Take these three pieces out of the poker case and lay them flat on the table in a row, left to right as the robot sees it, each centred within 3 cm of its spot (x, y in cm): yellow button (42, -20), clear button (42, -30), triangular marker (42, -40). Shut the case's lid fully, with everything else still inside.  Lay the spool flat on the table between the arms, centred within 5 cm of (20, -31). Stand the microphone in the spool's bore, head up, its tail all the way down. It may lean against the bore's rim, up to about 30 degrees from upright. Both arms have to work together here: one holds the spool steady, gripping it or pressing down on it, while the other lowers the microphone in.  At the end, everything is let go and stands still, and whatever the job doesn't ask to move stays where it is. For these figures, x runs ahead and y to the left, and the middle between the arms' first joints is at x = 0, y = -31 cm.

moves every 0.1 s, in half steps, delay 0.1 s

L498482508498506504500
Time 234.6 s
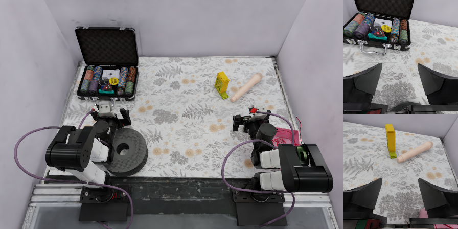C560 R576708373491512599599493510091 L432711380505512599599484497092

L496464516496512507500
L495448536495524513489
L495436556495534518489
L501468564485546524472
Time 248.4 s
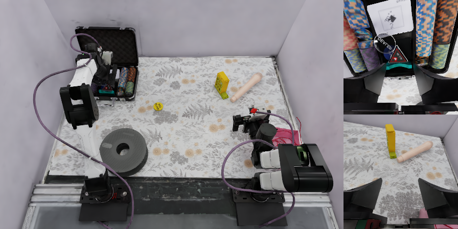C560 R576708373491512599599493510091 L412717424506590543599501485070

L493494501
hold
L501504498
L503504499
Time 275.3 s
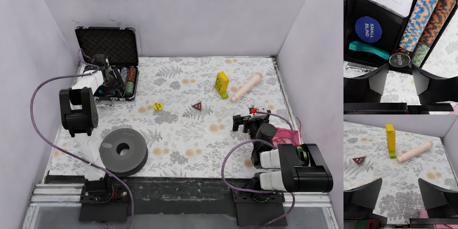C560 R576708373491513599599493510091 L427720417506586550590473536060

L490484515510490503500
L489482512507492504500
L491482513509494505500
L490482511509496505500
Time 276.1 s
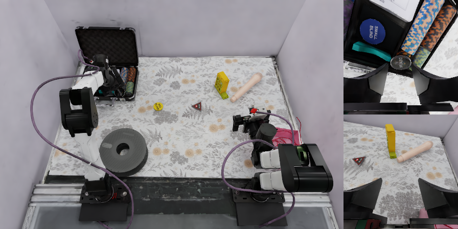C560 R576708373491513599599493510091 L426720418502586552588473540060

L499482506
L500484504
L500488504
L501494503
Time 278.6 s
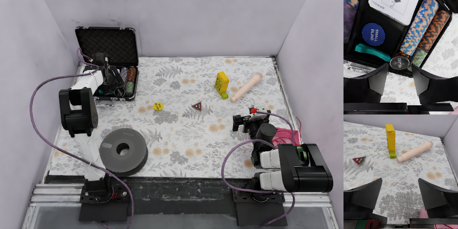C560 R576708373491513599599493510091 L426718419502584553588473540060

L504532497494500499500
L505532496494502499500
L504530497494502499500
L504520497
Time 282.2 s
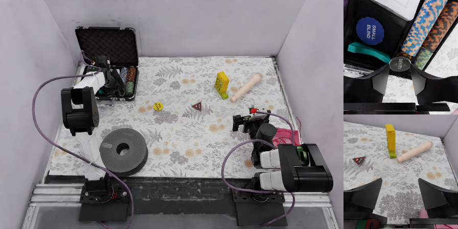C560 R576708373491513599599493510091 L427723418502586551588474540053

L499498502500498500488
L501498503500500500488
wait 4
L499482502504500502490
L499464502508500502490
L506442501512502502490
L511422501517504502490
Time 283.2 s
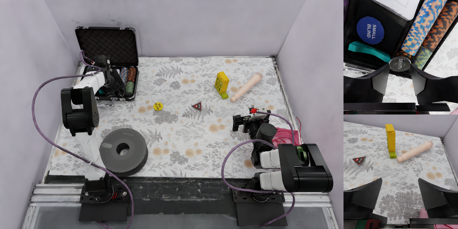C560 R576708373491513599599493510091 L427721417502586550588474540053

L537418499517512507490
L560426493513522509490
L590456484505532512490
L606480479501540516490
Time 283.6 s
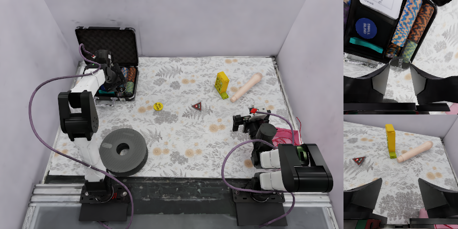C560 R576708373491513599599493510091 L433710416505583555590473533053

L610494479499544520490
L611498482499546520490
L609498487500546521490
L606506488500544521490
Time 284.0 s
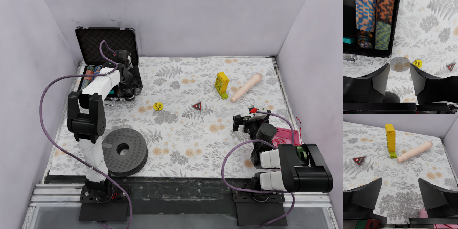C560 R576708373491513599599493510091 L453708409513586549597478512053

L607522486497544523490
L607538482494544524490
L607546482491544525490
L606546479491544525490
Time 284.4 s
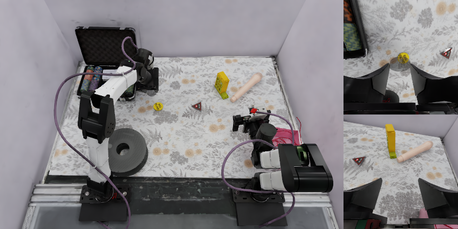C560 R576708373491513599599493510091 L473707405519587545598484489053

L606540483494544524490
L604538482494544524490
L590550484492538523490
L575562485492534523490
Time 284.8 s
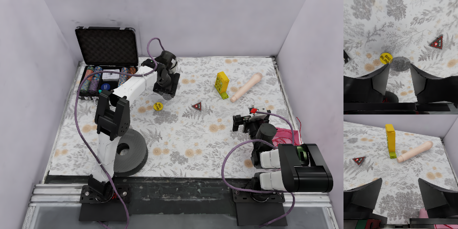C560 R576708373491513599599493510091 L492709400522590537594491467053

L546580490491524522490
L527592496490516519490
L510590503491510518490
L504584509494506515490
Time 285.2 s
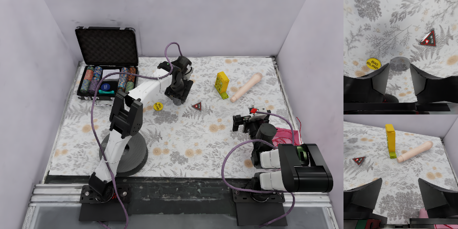C560 R576708373491513599599493510091 L502716397520594529589494455053

L500570513496504512490
L500560513499504511490
L499546515501502507490
L497536514503502506490
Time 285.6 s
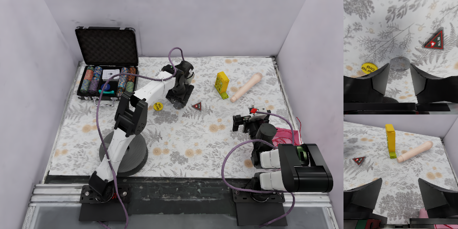C560 R576708373491513599599493510091 L503723396517595525589496455053

L498530512503502506490
L498528512503502506490
L497528514503502506490
L497528514503502506490
L498526512504502505490
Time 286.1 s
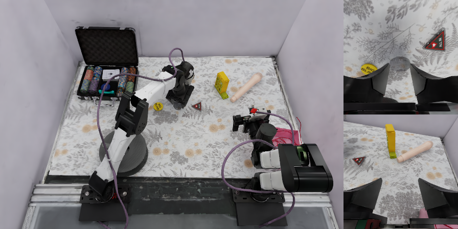C560 R576708373491513599599493510091 L503725397516596524589497455053

L500520509
L503508508
L502504505
L500506500
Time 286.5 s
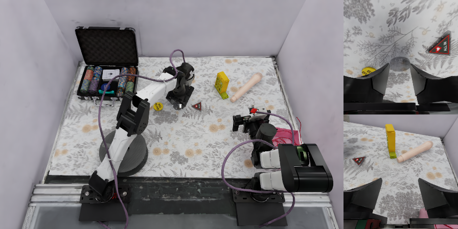C560 R576708373491513599599493510091 L502727398515595526589499454053

L497506496
L497502496
hold
hold
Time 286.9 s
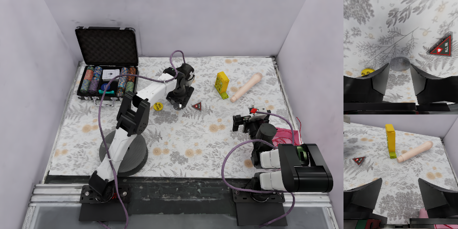C560 R576708373491513599599493510091 L502728398515595526589499454053

hold
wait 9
L498498499500500500515
L498498499500500500515
L498498499499500502513
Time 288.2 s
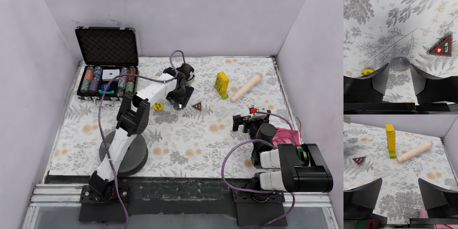C560 R576708373491513599599493510091 L502728398515595526589499454059

hold
hold
hold
L504496502
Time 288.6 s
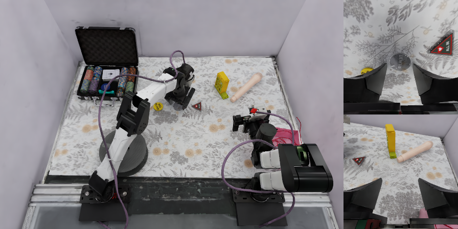C560 R576708373491513599599493510091 L502728398514596525589499454066

L496464507507502499500
L490432511513506500500
L473398522524512510491
L456366531534516518491
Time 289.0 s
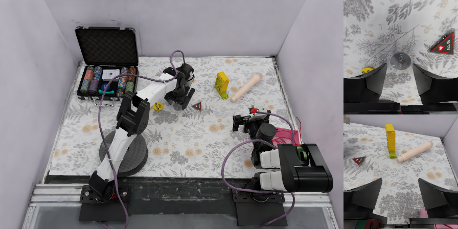C560 R576708373491513599599493510091 L502728397513596525588500453066

L438348544542520524486
L425350553543524529492
L405374561543526534494
L390398567543526538500
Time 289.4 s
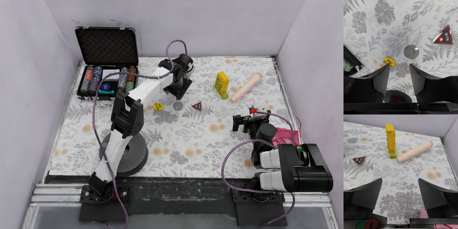C560 R576708373491513599599493510091 L495709402508591540582517445051

L372420575544524541500
L365432585544524541500
L370432592548526539500
L379428597550526538500
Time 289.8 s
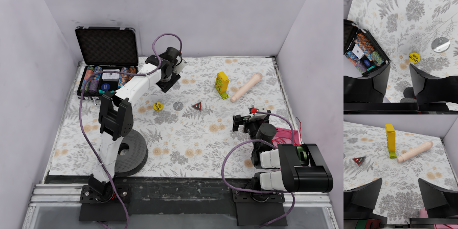C560 R576708373491513599599493510091 L477700410498585553569539440051

L382424596553528537500
L385416598556528536500
L387414599556528536500
L386410601556528536500
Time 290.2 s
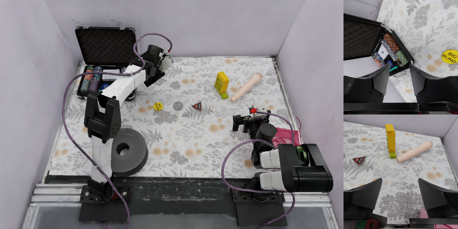C560 R576708373491513599599493510091 L459695420492574567553560440051

L387408599557530537500
L389408595556530536500
L393406593556532536500
L400400592556534536500
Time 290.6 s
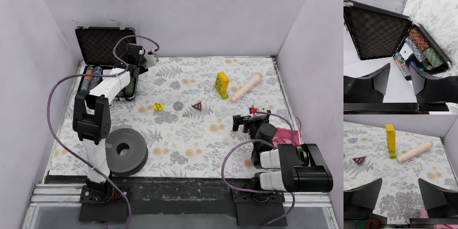C560 R576708373491513599599493510091 L439689432488559580534578448050

L403398589556536536500
L405400586556536536500
L423410591551534531500
L440428597543530529500
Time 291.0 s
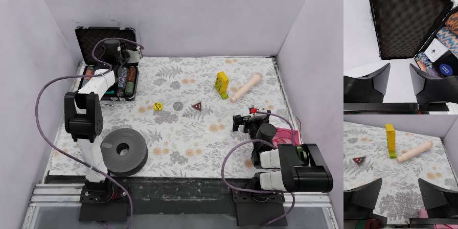C560 R576708373491513599599493510091 L420679443490540591515591462050

L474456610530526520500
L495470622522520514500
L508476606517516507500
L511488587510512503500
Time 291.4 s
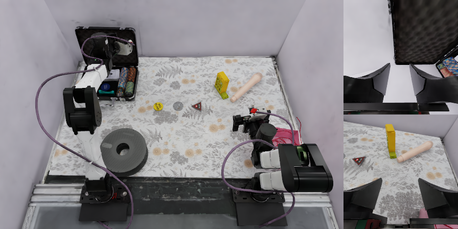C560 R576708373491513599599493510091 L412672459494527596503596473050

L507504551504508502500
L506512528500506500500
L505518512
L504512509
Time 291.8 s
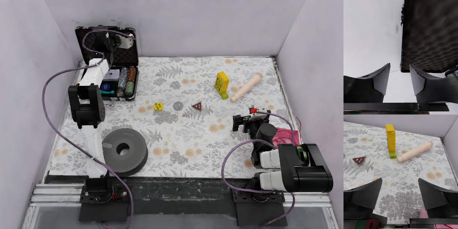C560 R576708373491513599599493510091 L413670467496524597501597476050

L504508509
L502506510
L502506510
L503502508
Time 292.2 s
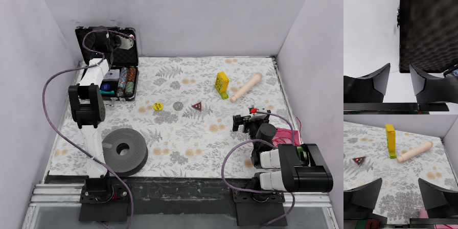C560 R576708373491513599599493510091 L413672467497526597501597474050

L503496506
L503488504
L499484502506500501500
L499488502
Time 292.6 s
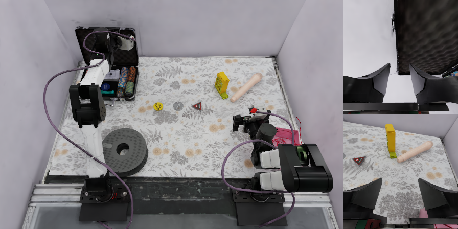C560 R576708373491513599599493510091 L414673468499526597501597474050

L498492499
hold
hold
hold
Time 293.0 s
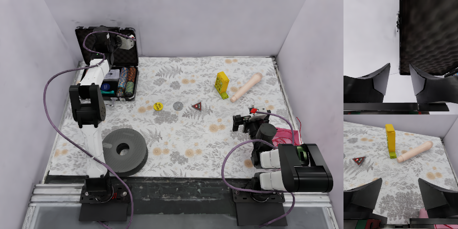C560 R576708373491513599599493510091 L414672468499524597500597476050

hold
L498502512501500498500
L499504527504500500500
L498506538507500499500
L499522540
L498530538503500499500
L500524534503500499500
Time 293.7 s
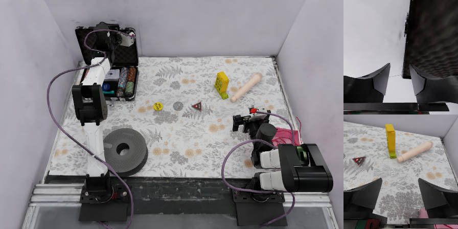C560 R576708373491513599599493510091 L414671473499519598500598481050

L500518521
L501512512
L501510503
L499510502
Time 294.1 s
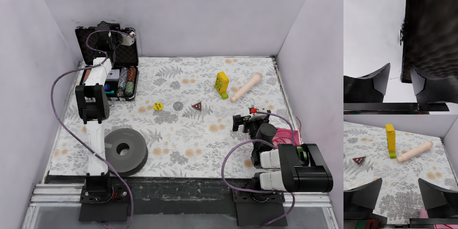C560 R576708373491513599599493510091 L414672477499516599500599484050

L499512502
L499514502
L499514502
L500516500
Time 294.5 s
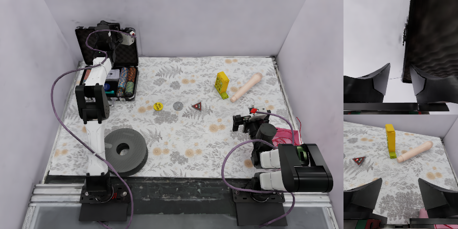C560 R576708373491513599599493510091 L414672477499516599500599484050

L500514500
L500510500
L500508500
L500504500
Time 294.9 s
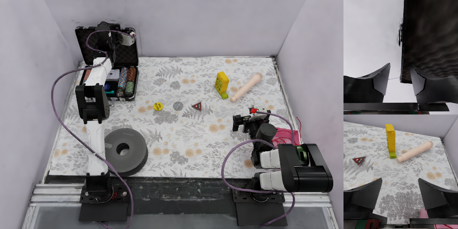C560 R576708373491513599599493510091 L414673477499517599500599483050

hold
hold
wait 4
L500496500501500498495
L500498500500500500495
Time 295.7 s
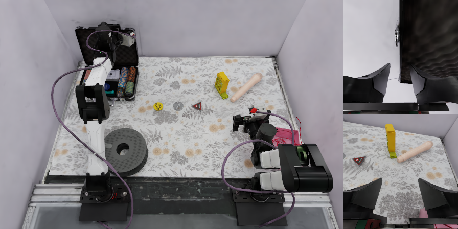C560 R576708373491513599599493510091 L414674477499518598500598482050

L500498500500500500492
L500500500500500500492
L500502500500500500492
L500502500500500500492
